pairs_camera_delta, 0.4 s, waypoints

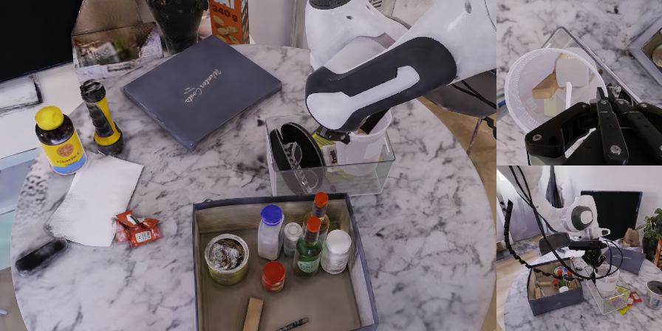R 188 -56 997, 21 53 82, -65 70 -29, 3. Camera 953, 0 -61 -79

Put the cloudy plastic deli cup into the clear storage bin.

position x=+0 y=+15 z=+15 rotation rx=+0.1 ry=+1.5 rz=+1.2 grip=-3
